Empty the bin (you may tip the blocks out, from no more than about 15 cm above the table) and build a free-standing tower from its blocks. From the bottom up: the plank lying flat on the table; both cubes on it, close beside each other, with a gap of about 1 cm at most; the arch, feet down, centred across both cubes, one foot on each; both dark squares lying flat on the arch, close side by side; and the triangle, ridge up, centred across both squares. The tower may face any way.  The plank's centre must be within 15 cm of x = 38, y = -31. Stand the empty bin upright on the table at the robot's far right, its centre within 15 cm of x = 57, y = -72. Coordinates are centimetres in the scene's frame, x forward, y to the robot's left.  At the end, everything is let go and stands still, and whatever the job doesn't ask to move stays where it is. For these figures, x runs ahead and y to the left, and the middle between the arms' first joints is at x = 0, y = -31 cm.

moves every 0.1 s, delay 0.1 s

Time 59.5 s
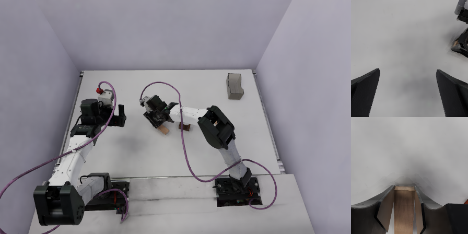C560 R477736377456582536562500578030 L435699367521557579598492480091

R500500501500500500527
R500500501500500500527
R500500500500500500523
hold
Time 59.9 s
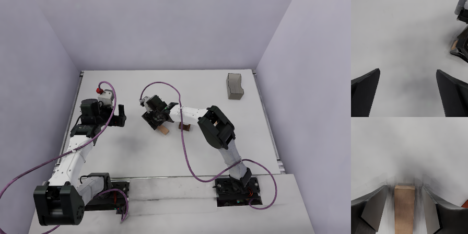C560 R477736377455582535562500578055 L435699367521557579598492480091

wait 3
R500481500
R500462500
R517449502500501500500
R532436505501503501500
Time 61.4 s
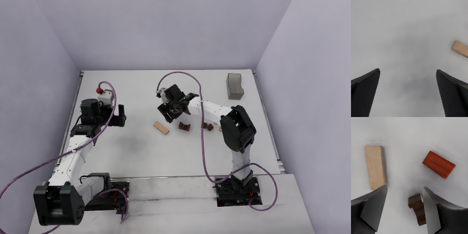C560 R500722379460585536567500574055 L435699367521557579598492480091

R540480503501503501500
R540485500500502500500
R548489498499502499500
R539488501
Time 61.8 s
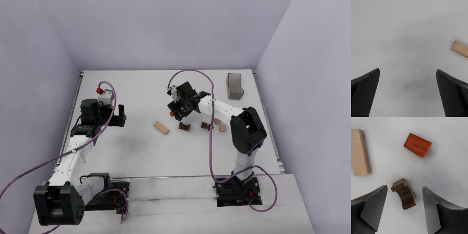C560 R512719380462585537570500571055 L435699367521557579598492480091

R540487500500502500500
R540488499499502500500
R547491497
R539490498499502500500
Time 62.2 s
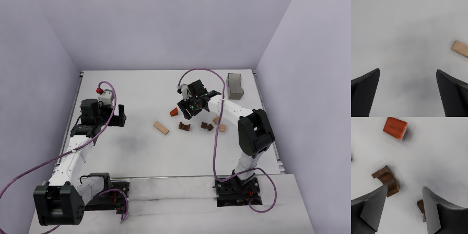C560 R525718382464585538573500569055 L435699367521557579598492480091

R539491497499502500500
R539492496499501499500
R546494496498502499500
R540494496
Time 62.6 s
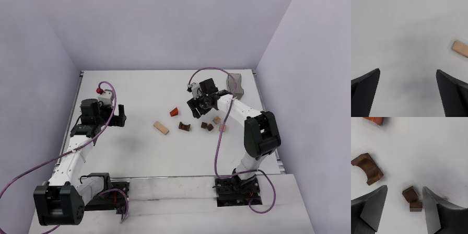C560 R537718384466586539575500566055 L435699367521557579598492480091

R538496496498501500500
R538497495498500500500
R541499495498501500500
R537498495
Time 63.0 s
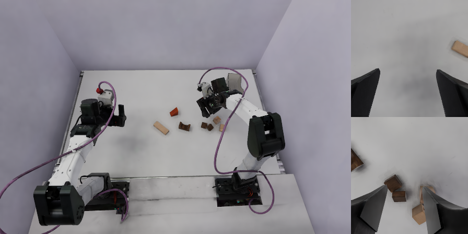C560 R549719385468586539578500563055 L435699367521557579598492480091

R527502494499500500500
R517504493
R513507493499500501500
R511505497
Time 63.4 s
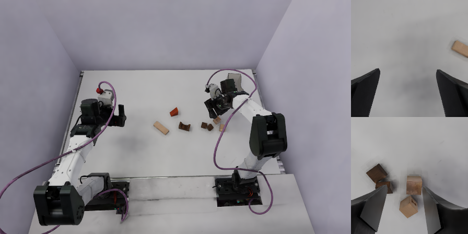C560 R558722384470588537579501562055 L435699367521557579598492480091

R510503500
R508502502
R508503501
R507504500501501501500
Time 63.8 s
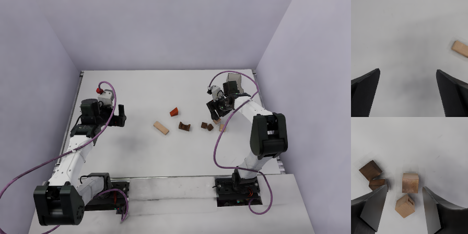C560 R561724384470588538579500561055 L435699367521557579598492480091

R507505500
R506505499
R505503500
R504502499
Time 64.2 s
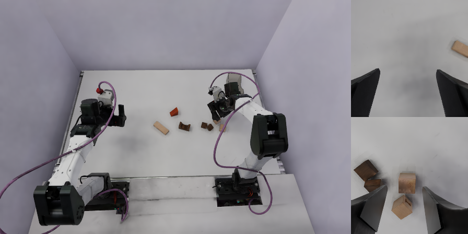C560 R562725384470587539579500561055 L435699367521557579598492480091

R502501499
R502501498
R502501498
R502501498
R502501498
R502501498
R502501498
R502501498
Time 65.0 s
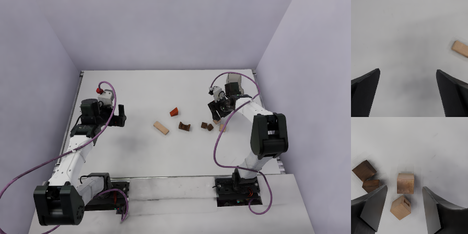C560 R563725385470587540579499561055 L435699367521557579598492480091

R501501497
R500501497
R500501497
R500501497
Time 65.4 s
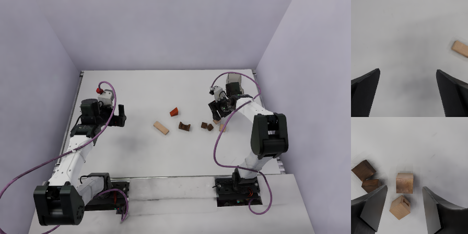C560 R563725385470587540580500561055 L435699367521557579598492480091

R500501497
R500501497
R500501498
R500501498
R500501498
R500501498
R500501498
R500501498
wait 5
R501510500500501500500
R502520500500502500500
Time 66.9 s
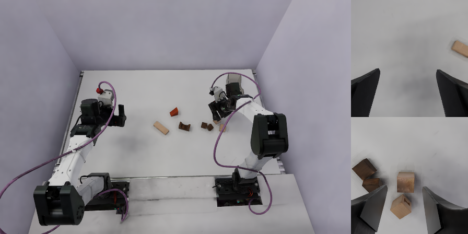C560 R563726384470587539580501561055 L435699367521557579598492480091

R501526501
R501525505
R501517511504502500500
R501510513505502500500
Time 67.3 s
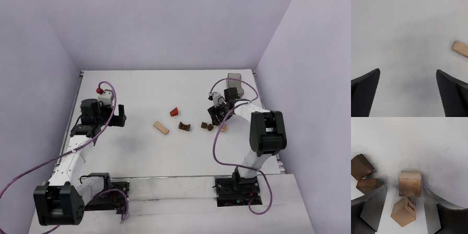C560 R564735380470589534580504561055 L435699367521557579598492480091

R500504514506502500500
R501500512505502500500
R501498510504502500461
R501497509504502500461
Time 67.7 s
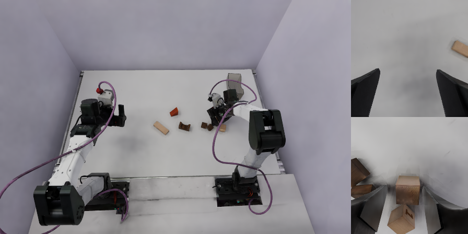C560 R563737382470588536580503561050 L435699367521557579598492480091

R501498508503502500472
R501498508503502500488
R501498508503502500488
R501498508503502500487
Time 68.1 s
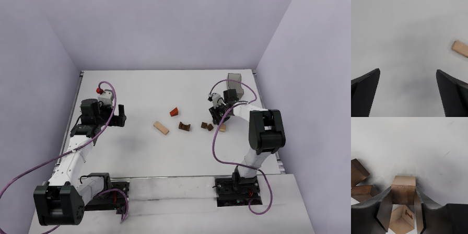C560 R563737382470588536580502561030 L435699367521557579598492480091

R501479508503502500490
R501461508503502500490
R484447506503500500490
R467435507505498500490
R454442506506497500490
R449457500504497500490
